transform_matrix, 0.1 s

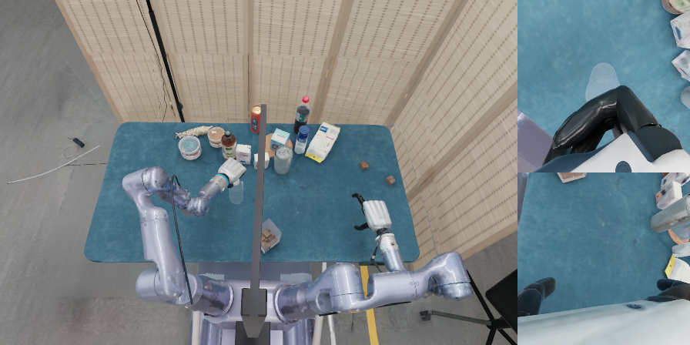R 327 -359 215, 31 53 -79, 90 11 43, 102, tips -16 72 136, -21 161 137, -27 79 86, -39 82 70, -56 79 65. L 458 101 167, -6 -9 -99, 82 -58 0, 31, tips 8 97 112, 28 126 138, 30 80 88, 41 82 68, 57 79 64. Camera -136 0 1289, 50 0 -87, 4 -100 2
right matrix: -0.319 0.895 0.312 0.327 0.839 0.113 0.532 -0.359 0.441 0.431 -0.787 0.215; gripper: 0.102; thumb: -0.016 0.072 0.136; index: -0.021 0.161 0.137; middle: -0.027 0.079 0.086; ring: -0.039 0.082 0.070; little: -0.056 0.079 0.065
left matrix: 0.572 0.818 -0.060 0.458 0.814 -0.575 -0.086 0.101 -0.104 0.001 -0.995 0.167; gripper: 0.031; thumb: 0.008 0.097 0.112; index: 0.028 0.126 0.138; middle: 0.030 0.080 0.088; ring: 0.041 0.082 0.068; little: 0.057 0.079 0.064

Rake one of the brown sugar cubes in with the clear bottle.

left matrix: 0.570 0.819 -0.055 0.459 0.815 -0.573 -0.086 0.101 -0.102 0.004 -0.995 0.162; gripper: 0.000
